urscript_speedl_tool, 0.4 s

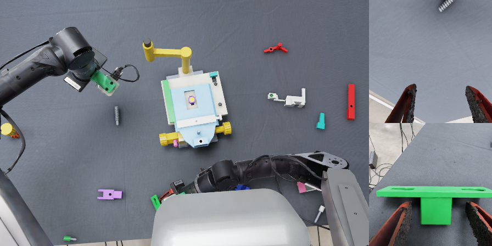R -51 1020 8, -72 58 -37, -45 1 89, 51. L -257 807 351, -15 98 17, -59 5 -81, 51. Camera 1035, 0 97 26, 100 0 0

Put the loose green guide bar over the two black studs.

speedl(in_tool([-0.002, 0.001, 0.001, 0.00, 0.00, 0.00]), a=5) # right
rq_move(133) # right
speedl(in_tool([0.000, 0.000, 0.000, 0.00, 0.00, 0.00]), a=5) # left
rq_move(128) # left
